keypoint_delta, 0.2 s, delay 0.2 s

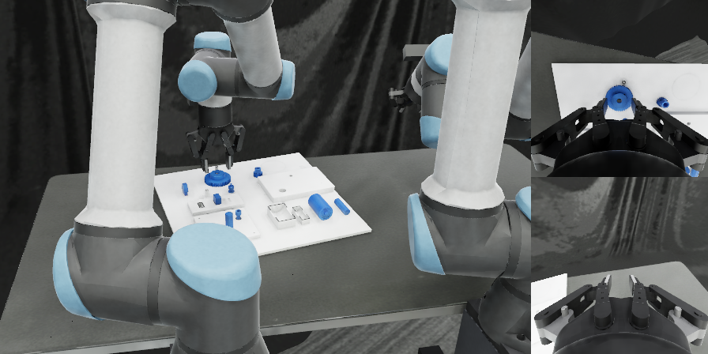R 331 471 1220, 2 64 77, 100 -1 -2, 34. L -112 609 1200, 0 100 1, 94 0 35, 46. Camera 661, 0 47 88, 100 0 0

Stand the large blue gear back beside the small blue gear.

R500500500504500500495500500 L500513500496500498504500501
